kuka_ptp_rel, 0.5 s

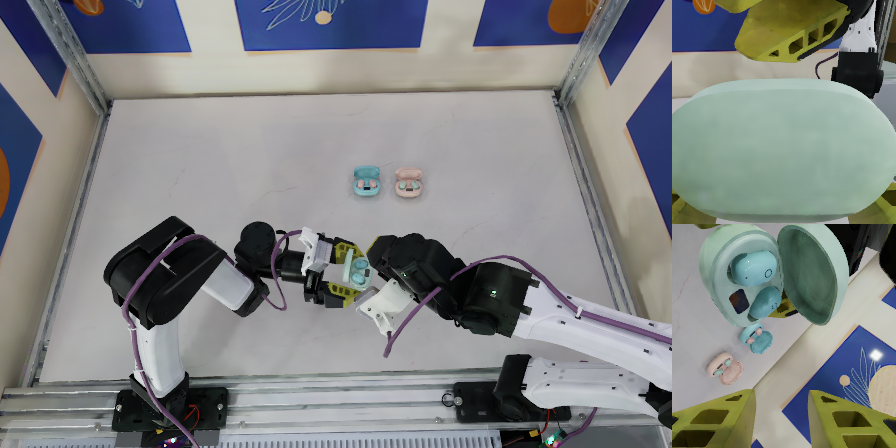R joints 63 57 49 -33 25 -97, 202 -76 211, 68 41 -60, 22 67 71, 27. L joints -38 109 30 79 63 0, 193 -36 138, -19 -98 -1, -98 19 1, 58. Camera -179 -1 959, 51 0 -86, -2 -100 -2

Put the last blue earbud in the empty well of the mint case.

R: PTP_REL {A1 -5.24, A2 1.97, A3 1.86, A4 -1.72, A5 -11.51, A6 15.80}
R: GRIP(25.5)
L: GRIP(47.2)
